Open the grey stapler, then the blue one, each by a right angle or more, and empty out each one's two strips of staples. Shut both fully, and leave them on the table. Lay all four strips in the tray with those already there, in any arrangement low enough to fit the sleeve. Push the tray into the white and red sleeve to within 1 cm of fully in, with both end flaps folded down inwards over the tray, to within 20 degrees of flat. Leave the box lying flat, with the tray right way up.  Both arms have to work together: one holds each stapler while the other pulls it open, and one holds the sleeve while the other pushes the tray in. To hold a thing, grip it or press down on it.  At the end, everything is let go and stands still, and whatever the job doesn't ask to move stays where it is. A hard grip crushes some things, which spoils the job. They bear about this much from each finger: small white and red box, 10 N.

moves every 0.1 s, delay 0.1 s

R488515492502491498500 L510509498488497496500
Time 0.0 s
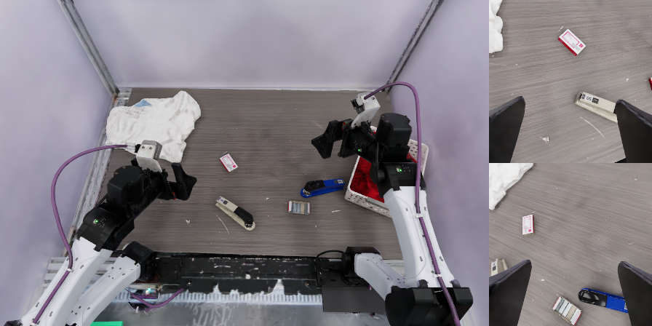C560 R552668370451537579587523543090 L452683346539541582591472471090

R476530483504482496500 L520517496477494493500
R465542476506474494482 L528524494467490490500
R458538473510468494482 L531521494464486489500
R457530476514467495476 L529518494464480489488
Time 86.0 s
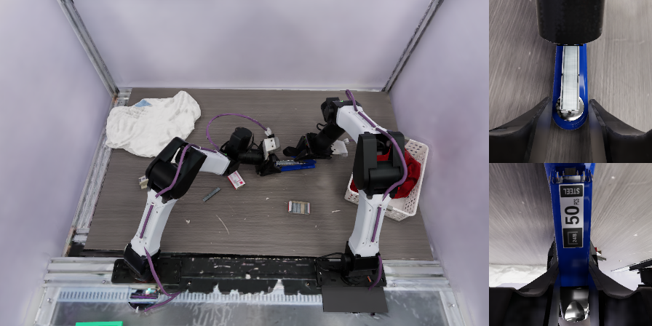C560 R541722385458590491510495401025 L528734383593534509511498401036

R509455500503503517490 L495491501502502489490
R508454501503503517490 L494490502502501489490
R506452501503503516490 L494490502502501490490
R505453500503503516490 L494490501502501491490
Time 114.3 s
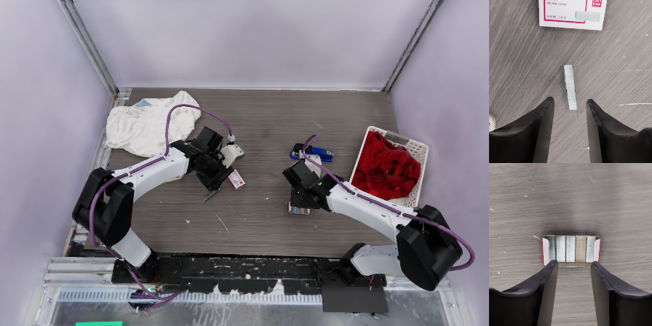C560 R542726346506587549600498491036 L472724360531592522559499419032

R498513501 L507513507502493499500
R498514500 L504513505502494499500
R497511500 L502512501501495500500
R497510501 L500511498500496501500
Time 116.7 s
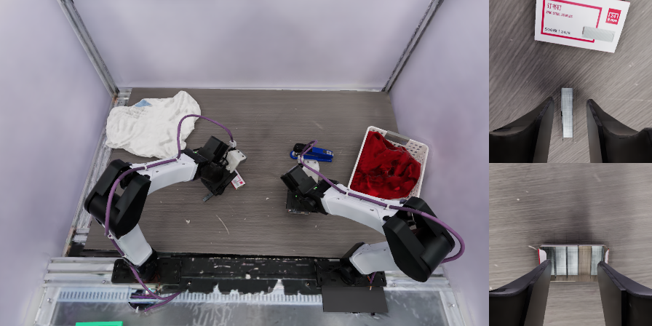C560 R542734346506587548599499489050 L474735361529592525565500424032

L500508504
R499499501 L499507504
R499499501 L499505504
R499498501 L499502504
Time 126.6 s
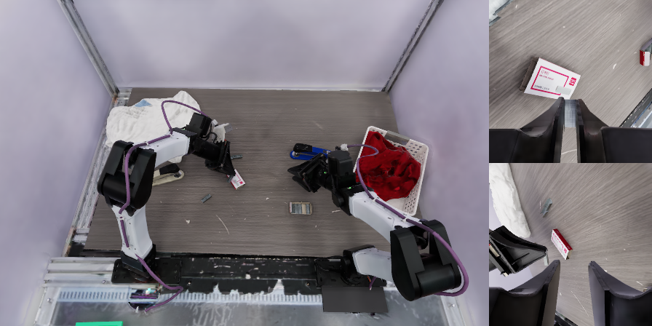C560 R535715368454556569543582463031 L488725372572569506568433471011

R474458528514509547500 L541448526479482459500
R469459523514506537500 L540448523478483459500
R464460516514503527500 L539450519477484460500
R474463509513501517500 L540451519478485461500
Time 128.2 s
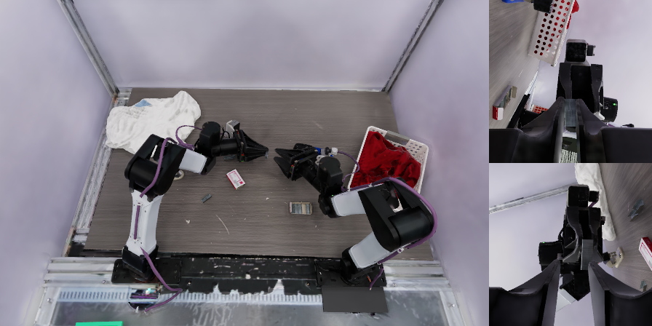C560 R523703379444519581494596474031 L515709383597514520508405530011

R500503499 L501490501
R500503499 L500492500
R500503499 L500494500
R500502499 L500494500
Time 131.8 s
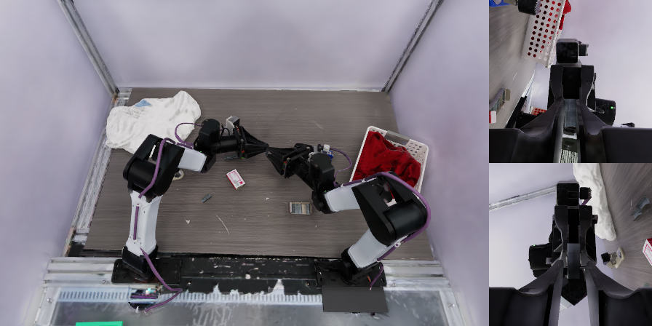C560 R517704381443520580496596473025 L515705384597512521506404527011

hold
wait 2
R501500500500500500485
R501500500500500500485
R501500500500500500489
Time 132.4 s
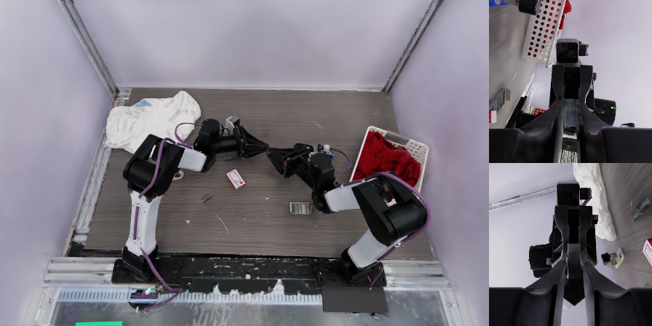C560 R517704381443520580496596473016 L515705384597512521506404527011

hold
hold
hold
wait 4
L500501499499500500518
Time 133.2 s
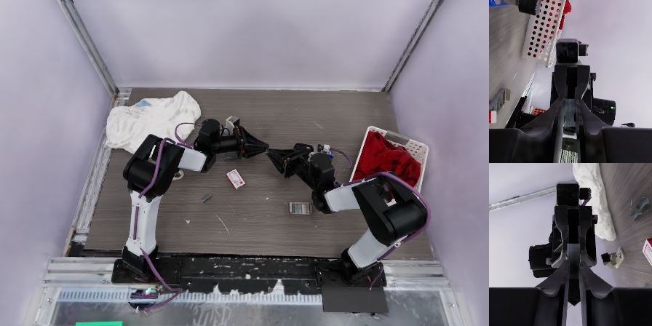C560 R517704381443520580496596473011 L515705384597512521506404527011

L500501499499500500518
L500501499499500500515
hold
hold
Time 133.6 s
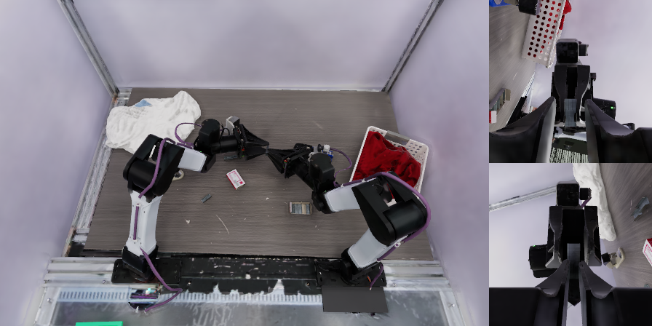C560 R517704381443520580496596473011 L515705384597512521506404527029

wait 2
L484501503
L468501507
L457504503504502506500
L449508498508505512500
R510506490499497487500 L456511484515511521500
R520513480498493474500 L465509471521517526500
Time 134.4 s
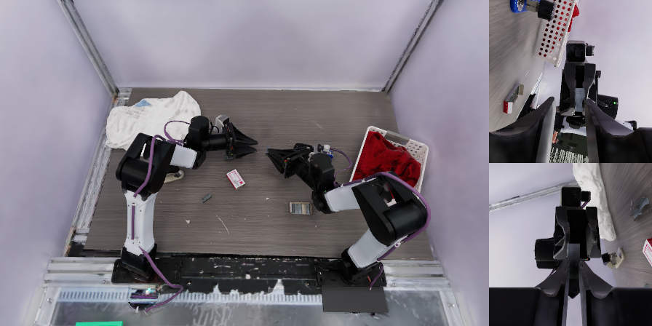C560 R517704381443520580496596473011 L504708387596518521512404525029

R528518470497489463500 L469512465524520530500
R530527462495485456500 L470516463525522532500
R526541457490483452500 L468520463524522534500
R525547454487481449500 L467524462524522536500
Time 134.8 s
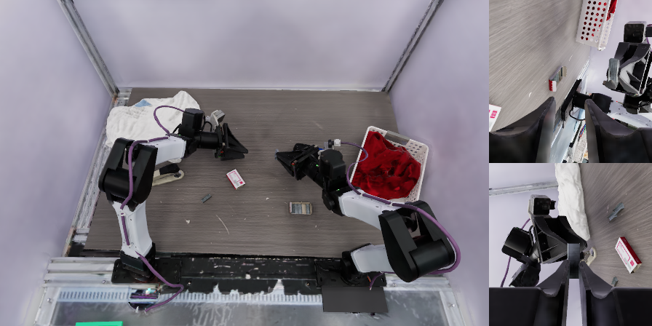C560 R524702375446533578525594477011 L496710380591539512539408499029

R528546453487481449500 L465524464524521537500
R533543452488482448500 L464522465525521537500
R535540452490483448500 L464520467526521536500
R537537452490483448500 L462518470526521536500
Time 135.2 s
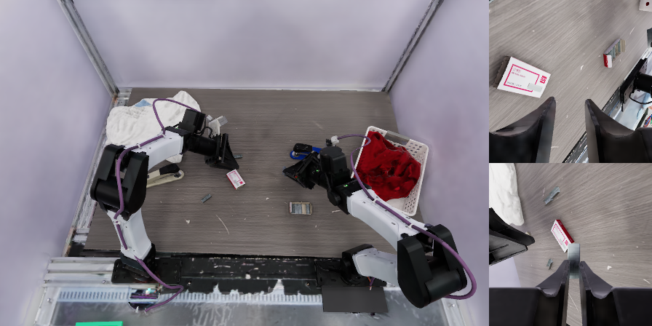C560 R530711364456560566565572478011 L487717371576564508563428471029

R540533454491484448500 L460520470526520537500
R544529456492485448500 L458524469524519538500
R544528459493486451500 L457525470524519538500
R544527463495487453500 L456524473524518538500
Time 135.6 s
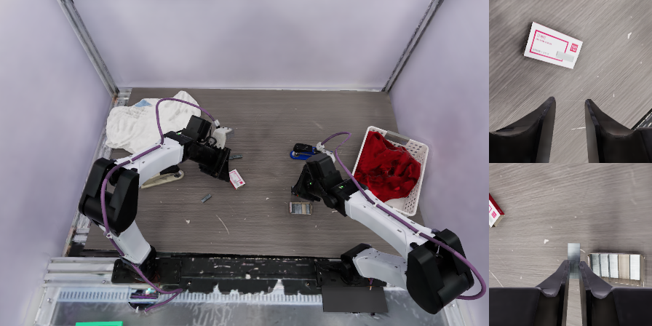C560 R537720352477580556593535488011 L479721363555582514572461442029

R536526475496492465500 L461525481520514531500
R528527484497496476500 L467525488516510524500
R523524490497499484500 L476518498511505516500
R517518491497500489500 L485510504508502509500
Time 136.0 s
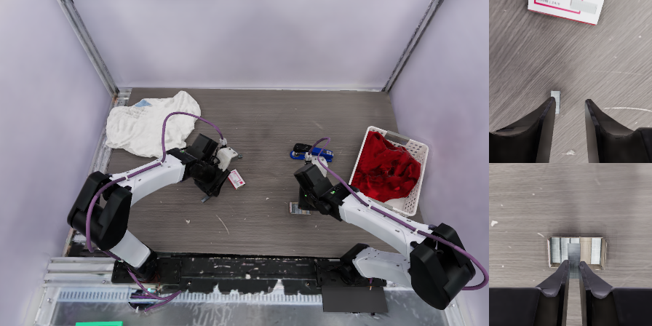C560 R544726345496585553600507496011 L470728355534592521568491427029

R510508495498499493500 L493502507506501504500
R508505497499499495500 L496500505505501502500
R507506496498499495500 L496500502503501502500
R507506495498500495500 L496501501503500502500
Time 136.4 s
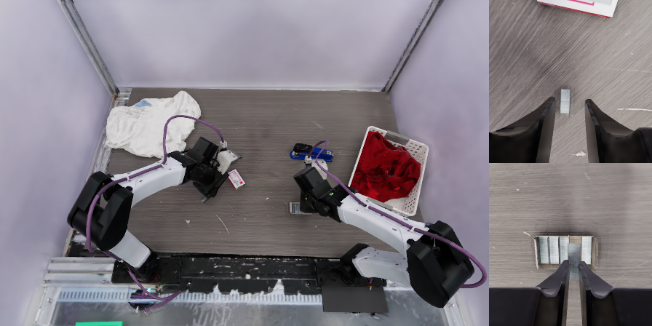C560 R545728345498585553600504497011 L469729356530592525568498426029

R507506495498500495500 L497501500
R506505495498500496500 L498500499
R505504495498500497500
R504503496
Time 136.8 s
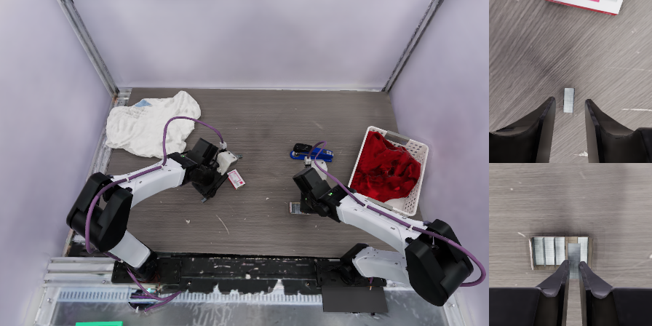C560 R546729345501585552600501497011 L468729356529592527568500426029

R503502496
R501501497
hold
hold
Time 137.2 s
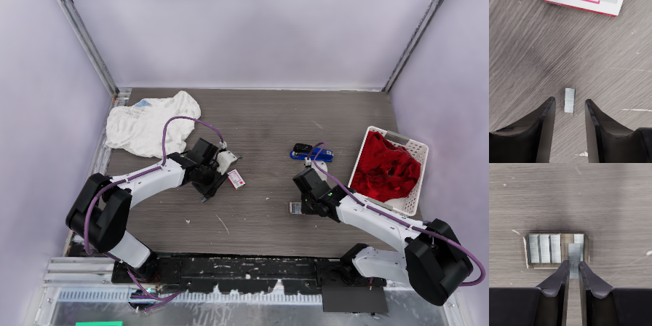C560 R547729344502586551600499497011 L468729356529592527568501426029

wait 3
R499501501501500501500 L497507499499502500500
R500503500502499501500 L495511498499503500500
R500504500 L494513498499503500500
R498503502503499501500 L496513499499503499500
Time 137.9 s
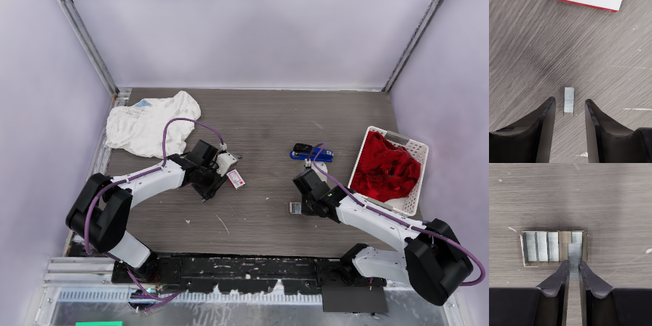C560 R548731342503587550600498497011 L467731355528592527566501425029

R496499505504499502500 L499511501
R495498507504499503500 L500510502
R496499506504499502500 L500511503
R496500506503499502500 L499513502
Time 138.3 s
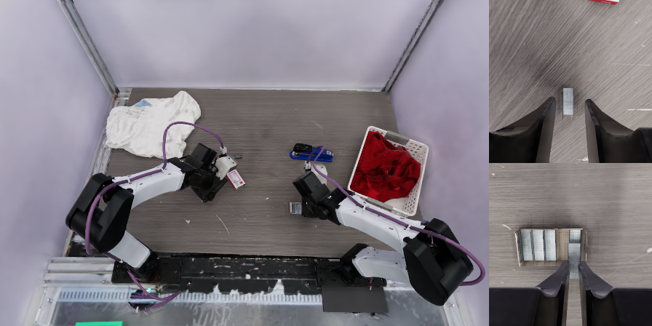C560 R548732342503587550600498498011 L467733355529592527564502423029

R496500506503500502500 L499513501
R496500506503500502500 L499511501
R497502505503500502500 L499508501
R497502504 L499507501
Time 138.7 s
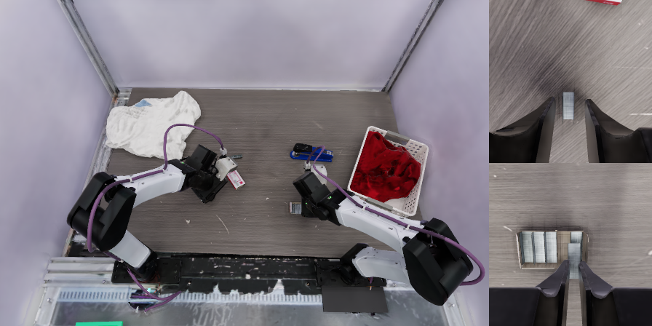C560 R548733342502586551600498498011 L467735355530592527564502423029

R497500504 L499507501
R497499505 L499507500
R497499504 L498506500
R497499504 L499503500
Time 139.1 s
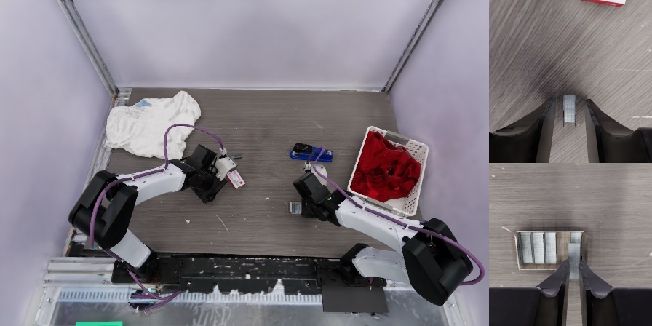C560 R548733342502586551600498498011 L466736355530592526564501423029

R497499504
R497499504
R498499503
R499499502
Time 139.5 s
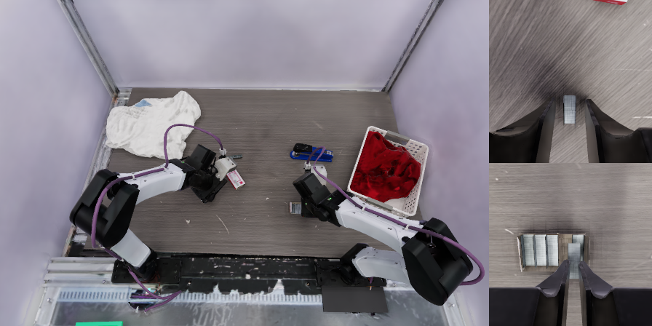C560 R547733343502585552600500498011 L466736355530592525564500423029

hold
hold
hold
R501500501 L500500500501500500479
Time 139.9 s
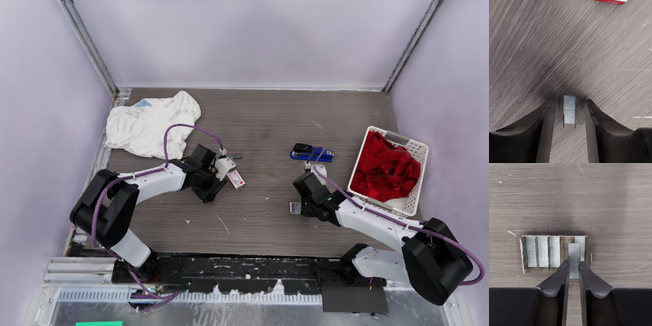C560 R547733343501585553600500498011 L466736355530592525564500423029

R502500503 L500499500501500500479
R502500504 L500500500501500500485
R502500504
R501499505
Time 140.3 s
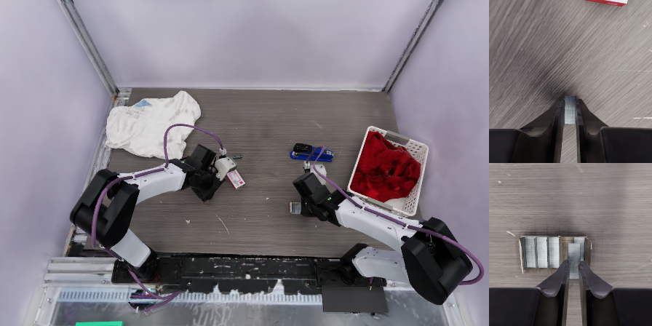C560 R548733344501585553600499499011 L466736355531592525564500423011

R500499505
R499499504
R498498504
R498498503
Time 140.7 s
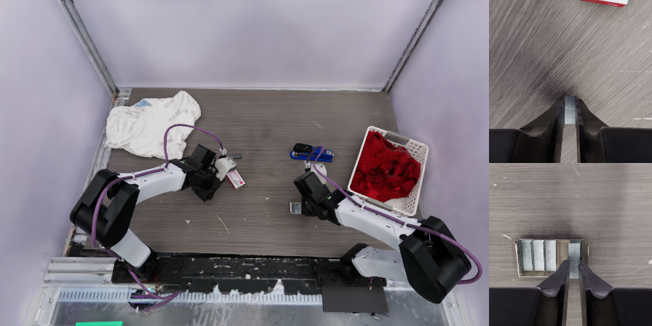C560 R548733344502585553600498499011 L466736356531592526564500423011

R498498503
R497498502
R497498502
R497498502500500501506
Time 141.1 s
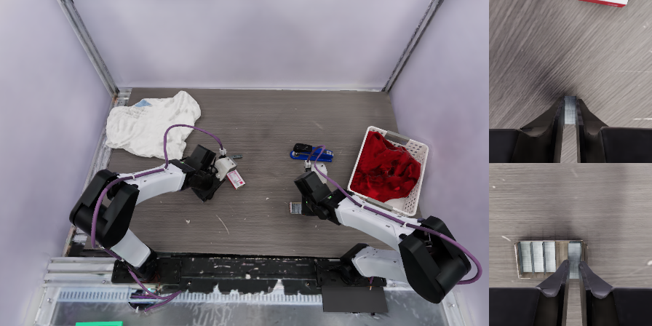C560 R548733345502585553600498498011 L466736356531591526564500423011

R497498502500500501506
R497497502500500501505
R498498501
R499498501
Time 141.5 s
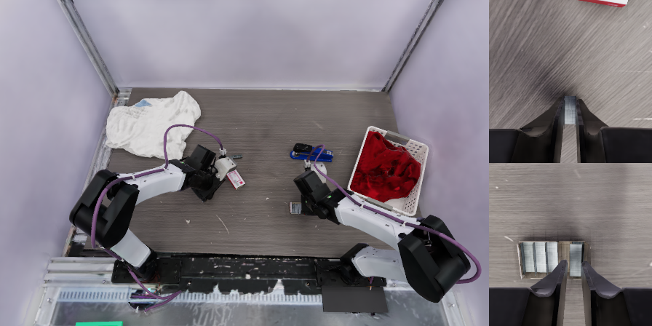C560 R548733345501585552600499499016 L466736356531591526564500423011

hold
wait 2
R501493499
R501488499
R501487499
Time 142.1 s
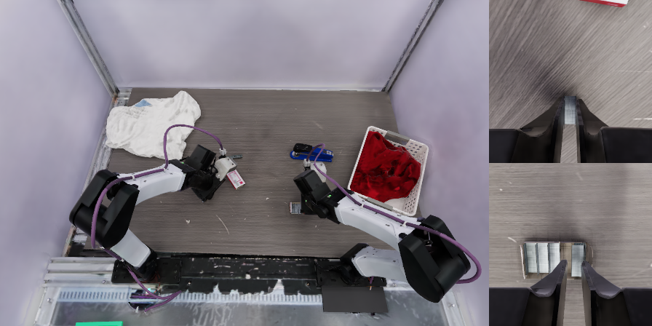C560 R547732345501585553600500499016 L466736356531591526564500423011

R502486498500501500513
R503489496499501499513
R503490496499500499510
R503490496
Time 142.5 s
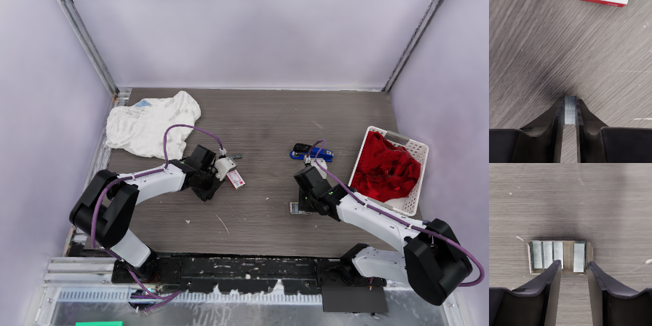C560 R547728346501585553600500499029 L466736356531591526564500423011

R503490496
R503489496
R503491497
R503495497
